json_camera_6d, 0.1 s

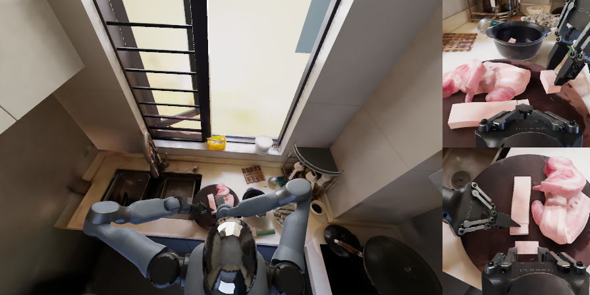R -17 423 1099, -14 37 92, 94 -24 24, 32. L -53 417 1158, 79 28 54, 17 75 -63, 0. Camera 1433, 2 -64 -76
{"right": {"position": [-0.017, 0.423, 1.099], "rotation": [-0.307, -0.898, 0.314, 0.942, -0.239, 0.237], "gripper": 0.032}, "left": {"position": [-0.053, 0.417, 1.158], "rotation": [0.585, -0.596, -0.550, 0.172, 0.754, -0.634], "gripper": 0.000}}

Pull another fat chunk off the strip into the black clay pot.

{"right": {"position": [0.012, 0.410, 1.103], "rotation": [-0.252, -0.908, 0.335, 0.958, -0.184, 0.222], "gripper": 0.029}, "left": {"position": [-0.052, 0.409, 1.155], "rotation": [0.578, -0.594, -0.560, 0.165, 0.757, -0.632], "gripper": 0.000}}
